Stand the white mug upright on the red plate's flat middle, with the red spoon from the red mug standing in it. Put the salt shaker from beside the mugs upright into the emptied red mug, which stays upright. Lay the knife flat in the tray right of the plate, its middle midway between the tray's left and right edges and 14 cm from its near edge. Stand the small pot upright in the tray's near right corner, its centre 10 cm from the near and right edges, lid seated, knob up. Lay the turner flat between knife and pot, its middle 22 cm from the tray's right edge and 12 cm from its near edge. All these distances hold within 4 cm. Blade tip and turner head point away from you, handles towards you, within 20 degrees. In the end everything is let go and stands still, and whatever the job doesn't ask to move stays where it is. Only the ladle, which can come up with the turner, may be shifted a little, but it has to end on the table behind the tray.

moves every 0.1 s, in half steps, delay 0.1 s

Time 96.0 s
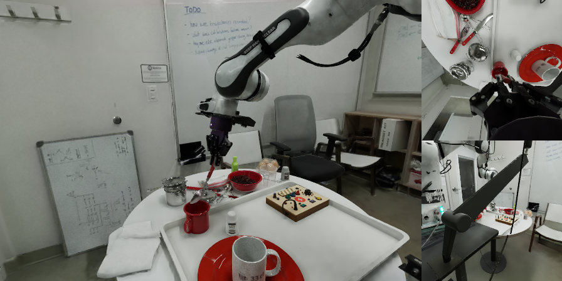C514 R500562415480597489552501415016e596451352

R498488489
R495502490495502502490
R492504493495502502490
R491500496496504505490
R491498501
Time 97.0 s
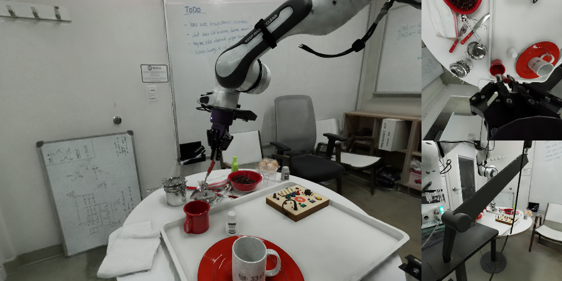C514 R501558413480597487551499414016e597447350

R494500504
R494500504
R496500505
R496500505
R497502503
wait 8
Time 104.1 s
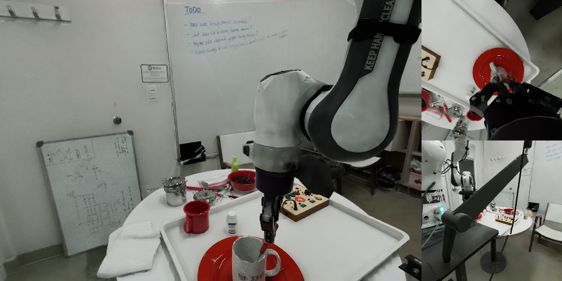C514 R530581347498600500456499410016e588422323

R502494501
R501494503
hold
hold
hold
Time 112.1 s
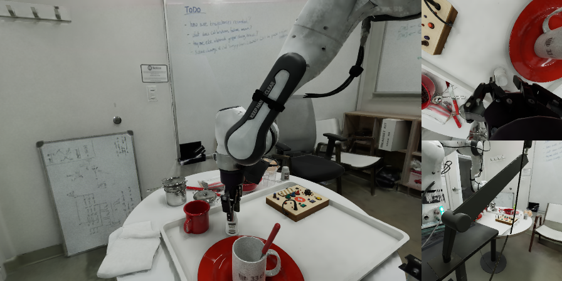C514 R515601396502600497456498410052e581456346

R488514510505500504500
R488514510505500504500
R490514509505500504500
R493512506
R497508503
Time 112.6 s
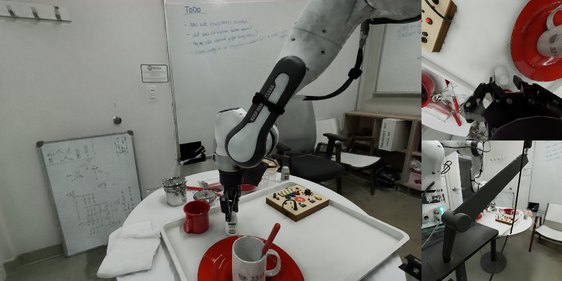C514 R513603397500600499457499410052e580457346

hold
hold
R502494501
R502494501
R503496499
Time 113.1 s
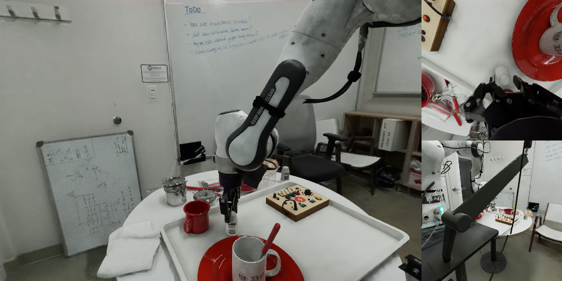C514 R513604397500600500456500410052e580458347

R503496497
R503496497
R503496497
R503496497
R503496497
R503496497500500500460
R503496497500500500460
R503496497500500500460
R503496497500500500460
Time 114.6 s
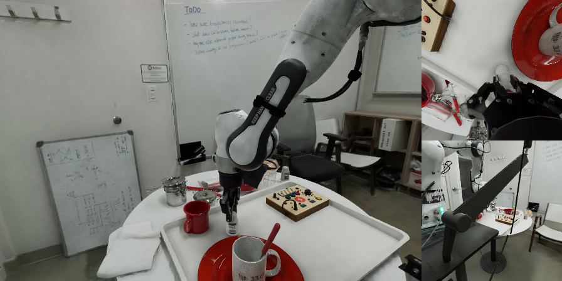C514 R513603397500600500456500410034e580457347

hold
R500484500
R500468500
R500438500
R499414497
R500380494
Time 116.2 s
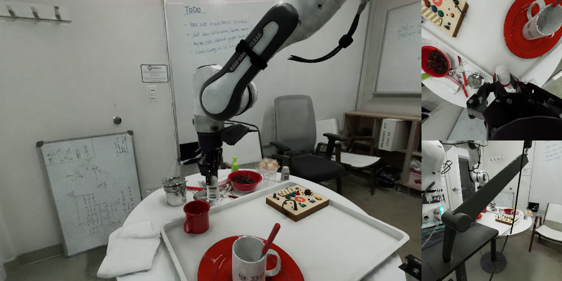C514 R497573401500600503457503410034e580446340

R443524515494502500490
R446520512494502500490
R448518508494502500490
R453518506493502502490
R456520505493502502490
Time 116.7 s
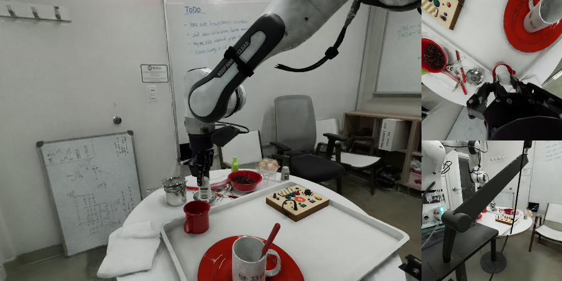C514 R491574404500600503457503410034e576452341

R460520504493502502490
R460520504494502500490
R463518501492502499490
R468518499494502500490
R475516497493502502490
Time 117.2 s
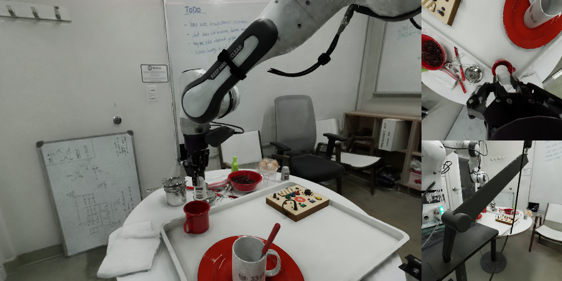C514 R487575405500600503457503410034e574456341

R480518497493502502490
R482516496494502500490
R482516496494502500490
R483512500
R483504506
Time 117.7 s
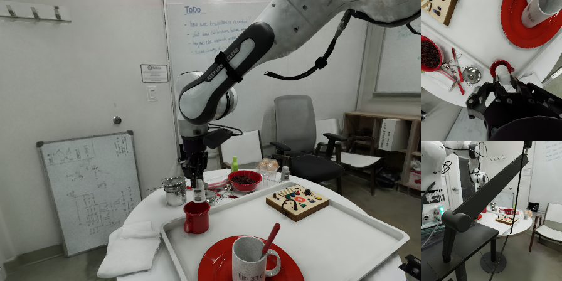C514 R486577403501600500455501410034e573458341

R489498511
R496494511
R502494507
R503494503
R504498500
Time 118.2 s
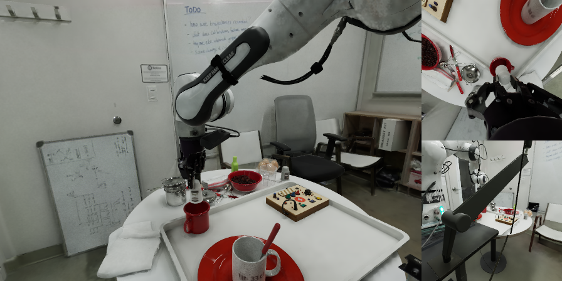C514 R484577405500600500455500411034e572461341

R503498497
R503498497
R503498497
R503498497
R503498497
R503498497
R503498497
R503498497
R503526497
R502552494
R500580496
R494594500
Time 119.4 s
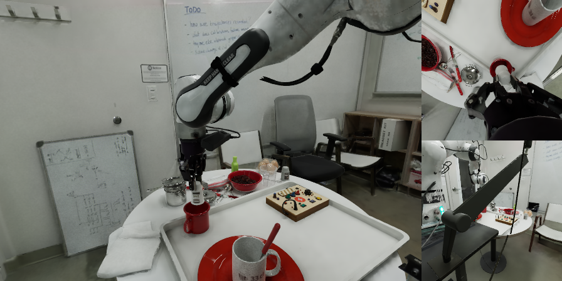C514 R485580404502600499456500410034e571462341

R487582506
R480574514504500508490
R477564517504500508490
R478556519504500508490
R478550519504500506490
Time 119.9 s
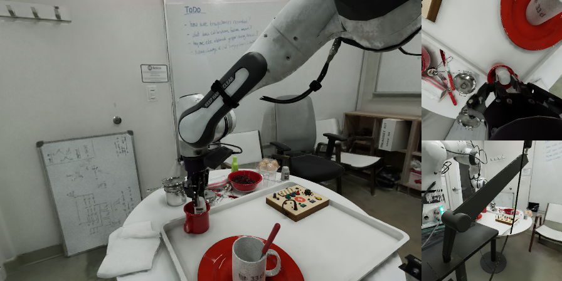C514 R487592402503600498456499410034e570469342

R478542519506500507490
R476538519506500507490
R477534517506500507490
R478532518506500507490
R480532518506500507490
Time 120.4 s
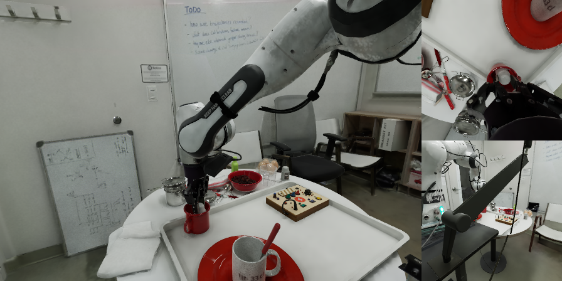C514 R486598402503600498456499410034e568474342

R480532518504500506490
R483530517504500506490
R483524517504500506490
R484520515504500506490
R484514515504500506490
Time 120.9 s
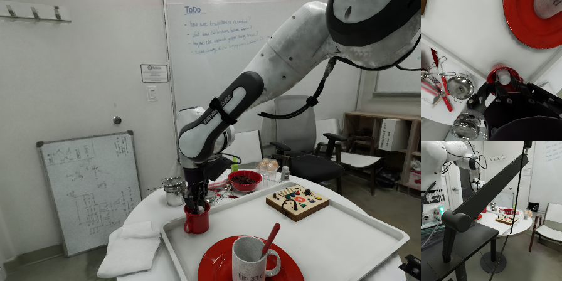C514 R486601402503600498456499410034e568477342

R482512514504500506490
R484512515504500506490
R484512513504500506490
R487514512504500506490
R490512509
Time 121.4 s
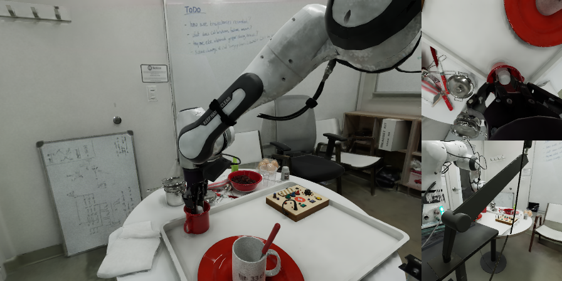C514 R485602403501600499456499410034e568478342

R493506506
R497500503
hold
hold
hold
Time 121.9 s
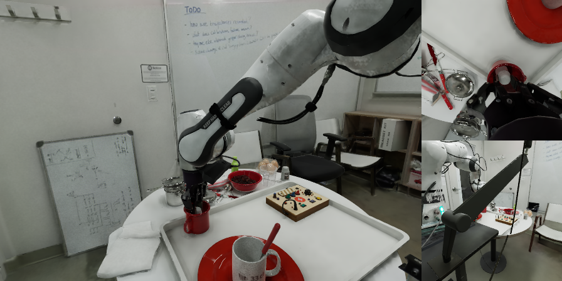C514 R484603404500600500456500410034e568480342

hold
hold
hold
R501498496500502500514
R501498496500502500509
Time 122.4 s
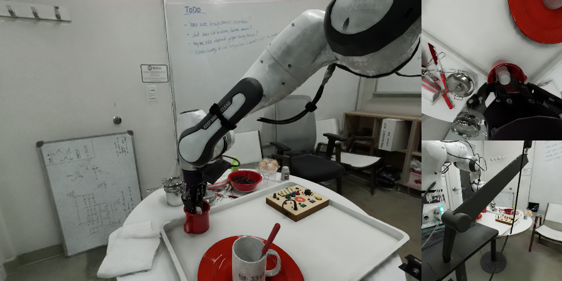C514 R484603404500600500456500410034e568480342

R501498496500502500509
R501500496
R503500497
R503500497
R503500497
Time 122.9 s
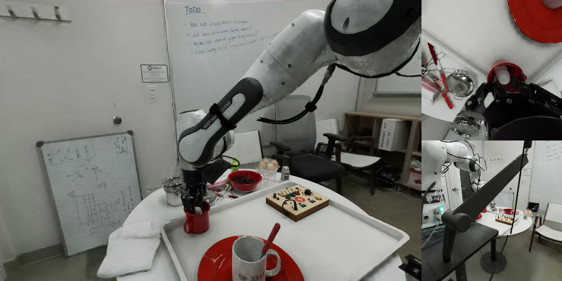C514 R483603404500600500456500410043e568480342

hold
hold
R502496501
R502496501
R502476501
R502458501
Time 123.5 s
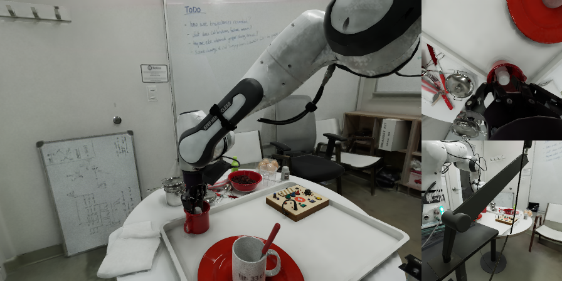C514 R483603404500600500456500410043e568480342

R503440499
R505428498
R517414511498504499500
R532404523498510499500
R550426544497520501500
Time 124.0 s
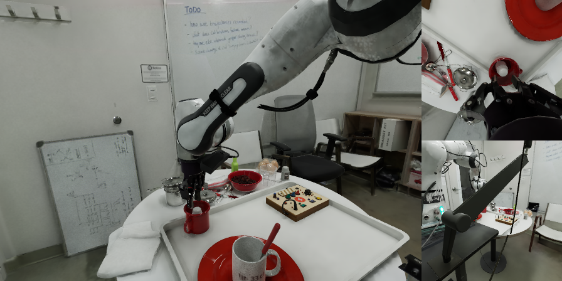C514 R482593406498600503455501411043e569473342

R562454557496526500500
R566480563495530502500
R550498544495522502500
R545510545497522503500
R537514548498522506500
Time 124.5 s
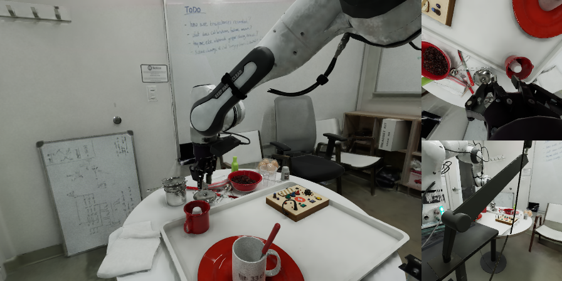C514 R492585418497600504443502418043e575467346

R532516552498522506500
R529518554500520506500
R515518540498514506500
R503528531498510506500
R496532526499506504500
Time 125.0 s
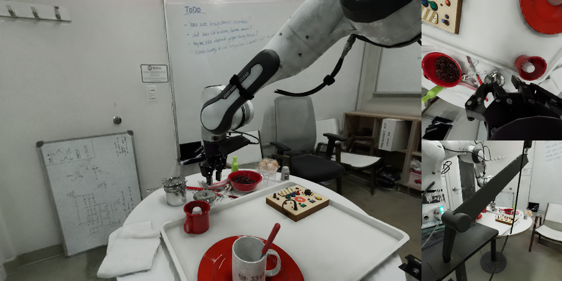C514 R500586426497600505434501425043e578467348

R493536525500506504500
R493536525500504504500
R493534525
R493530525
R493528525
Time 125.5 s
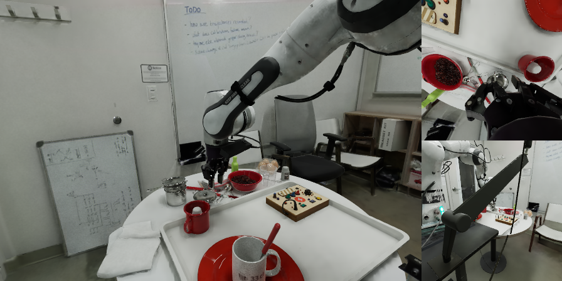C514 R501590428497600505433501426043e578471349

R493528525
R493524523
R492520521
R490516515
R491514514
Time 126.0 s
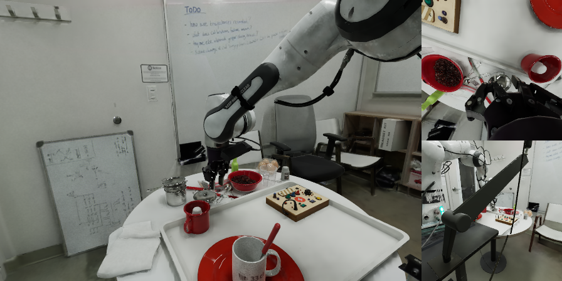C514 R502592430496600505432501427043e578474349

R489512513
R489512513
R491510512
R491504512
R493498508
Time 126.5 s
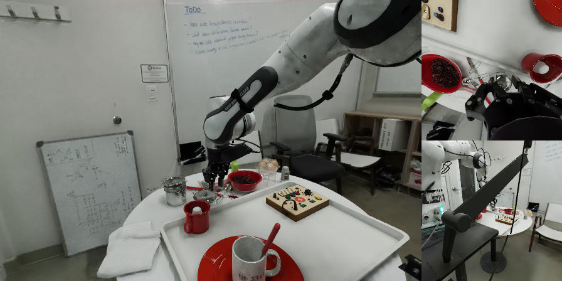C514 R502594430495600504432500427043e578476350

R494494504
R497492501
R503494499
R505498498
R508500496
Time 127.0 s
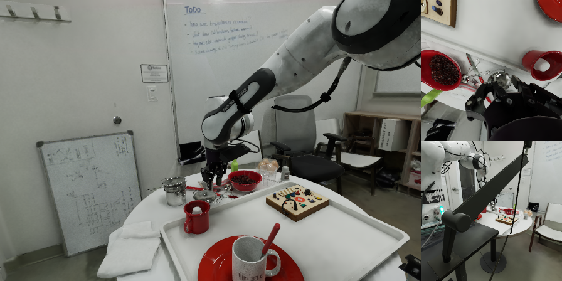C514 R500594432494600505433500426043e577478349

R506500496
R503498497
R503498497
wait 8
R501524496498504499500
R501544496497504497500
R501550498497504497500
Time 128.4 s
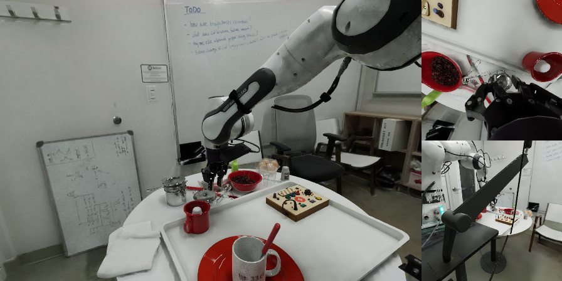C514 R501595431495600504432500426043e577478349

R496558505
R490558509501506498500
R487554512
R485548511
R484542513
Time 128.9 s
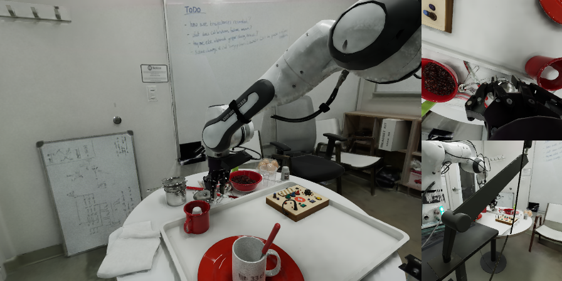C514 R502602429497600501431499427043e576484349

R487532512
R487528512
R489528513e490562486
R489528511
R489530511
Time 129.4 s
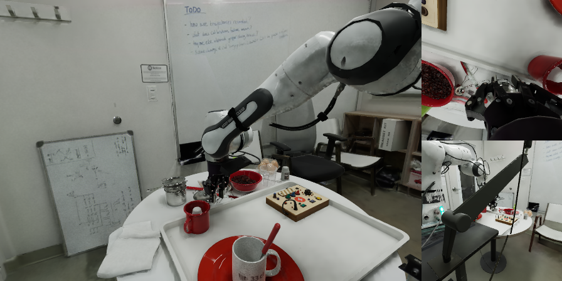C514 R502607430497600501431499428043e576490348

R490526509e491558484
R490520509
R492514510e492544486
R492512510e493540489
R493510508e493538489
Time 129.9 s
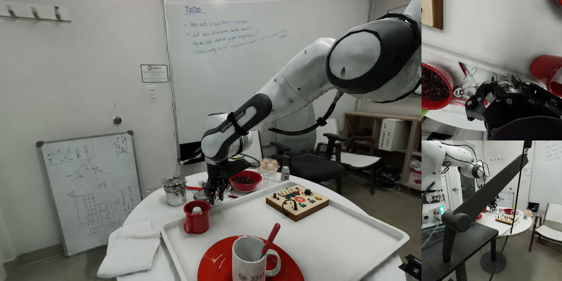C514 R502609430497600501430499428043e575494348

R493508508
R492504510e496530492
R494498511e498522495
R497496507
R500498504
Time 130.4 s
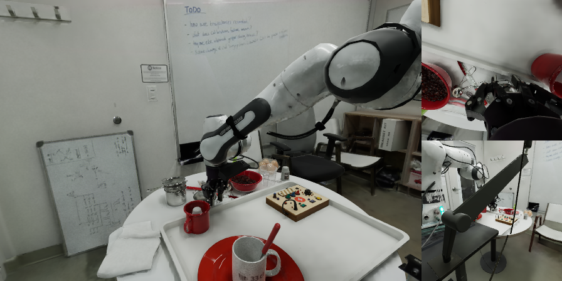C514 R500610431497600503430500428043e575497347

Re501506498
hold
hold
hold
R503498499498500499460
R503498499498500499460
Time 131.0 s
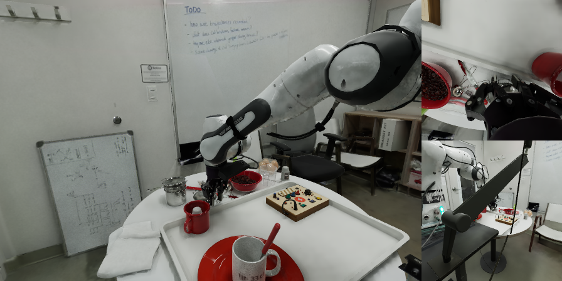C514 R500610431497600503430500428042e575498347

R502498501498500499460
R500500500498500499468
R500500500500500500468
R497500501499500502468
hold
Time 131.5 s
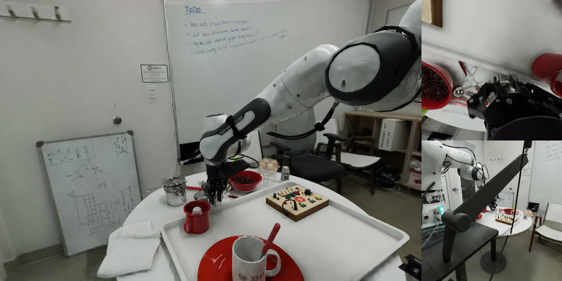C514 R501610431498600502430500429032e575498346

hold
hold
hold
R498490499
R498480499
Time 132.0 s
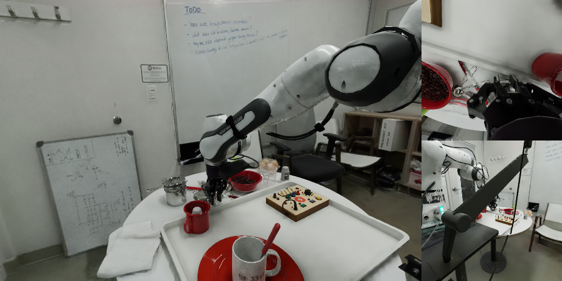C514 R501610431498600502430500429032e575498346

R501460498
R503438497
R507420494
R511408489
R512426485
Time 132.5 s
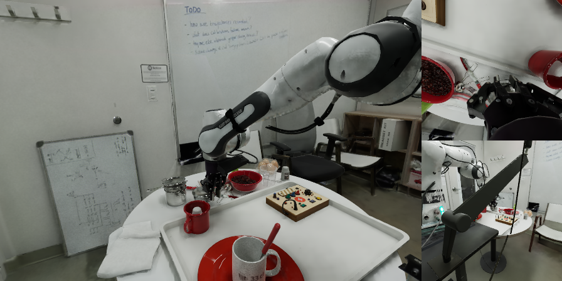C514 R499604432496600502430499428032e575494347

R515450484
R515474482
R517490483
R514494486
R512492490
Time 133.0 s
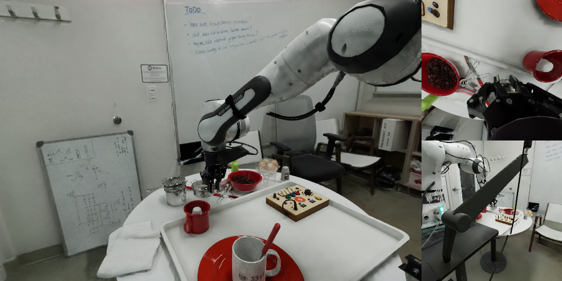C514 R500597432497600502431499428032e575485348

R513494488
R513502482
R514514475496500494490
R512526473496500494490
R510526480
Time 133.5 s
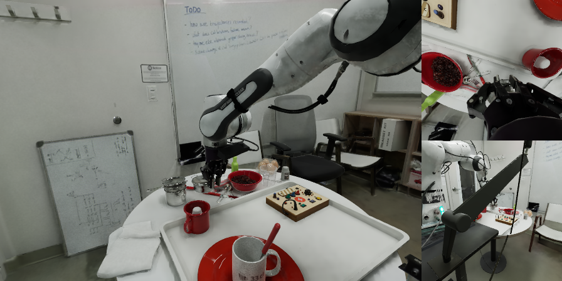C514 R500593432496600503430499429032e576480349

R506520489
R500508500
R498502506
R497500507
R497500507
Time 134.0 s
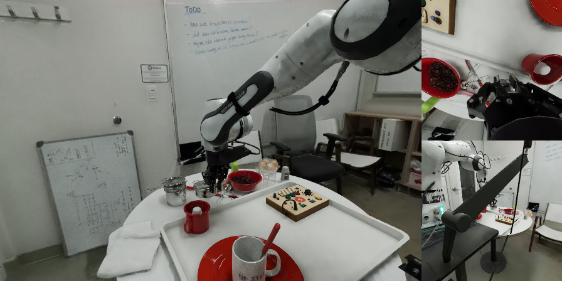C514 R502596429498600501430499429032e576480349

R497500507
R497500507
R498500506
R499502504
R499504502
R499504502
R497506501
R498504499
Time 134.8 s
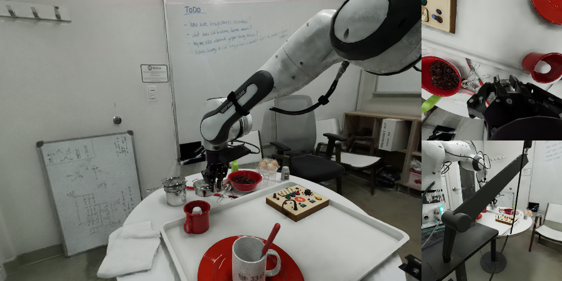C514 R501596430497600502430500429032e576480349

R500504500
hold
hold
hold
hold
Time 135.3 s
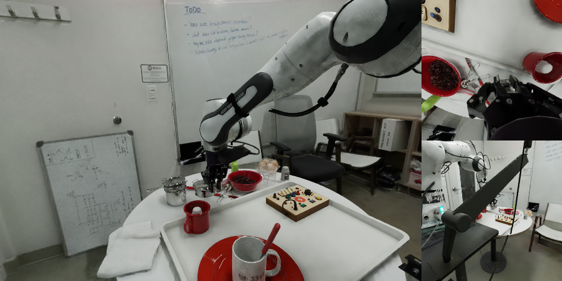C514 R501597431497600503430500429032e576480349

R501498496
R501498496
R518482487500504500490
R533466480500508500490
R565440465500518500490
R592418449500524500490
R609420436499530502490
R618430425497532501490
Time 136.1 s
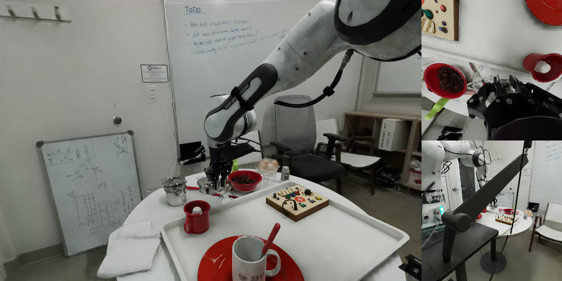C514 R506592430498600503424501435032e578472349

R619446417497534501490
R595462425497526501490
R589472422499528504490
R588476424498530506490
R595478423500534506490
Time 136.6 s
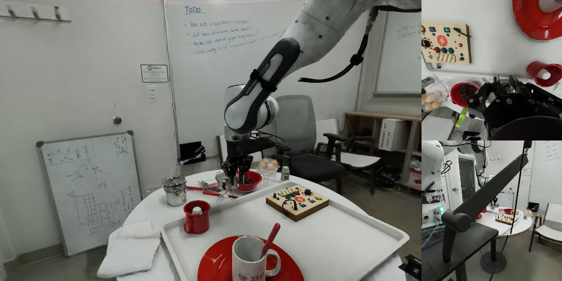C514 R523586422501600503414502449032e584453347

R580478434500528506490
R583476433500528504490
R584474431500530506490
R590474427500534506490
R575474436500528506490
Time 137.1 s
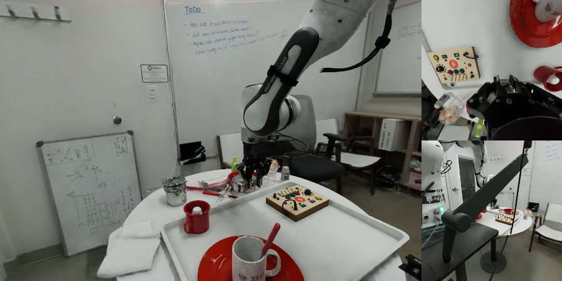C514 R536586414501600503406502465032e588443344

R580474436502528505490
R582474435502532505490
R589474429502534505490
R575476436502528505490
R575474436502528505490
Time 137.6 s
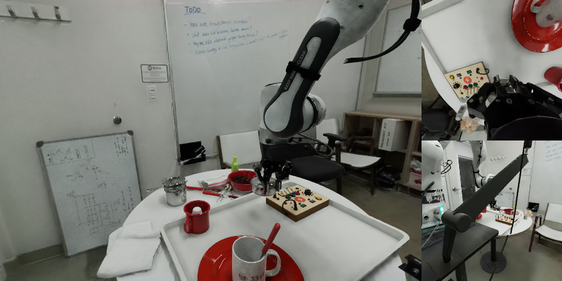C514 R550586406502600503402502483032e592436340

R578474435502532507490
R587474432502536507490
R574474440502528505490
R576474439502528505490
R579474438504532506490
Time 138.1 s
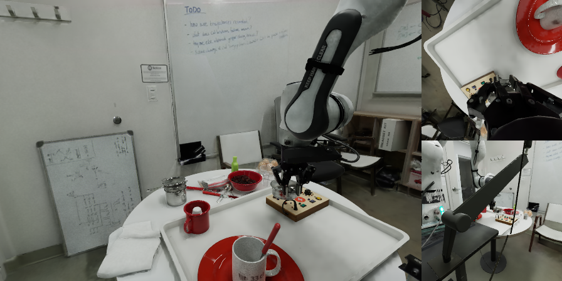C514 R564586399502600502400502500032e595430337

R586474432504536506490
R574474440502528505490
R575474438502528505490
R576476439504530506490
R586478436504534506490
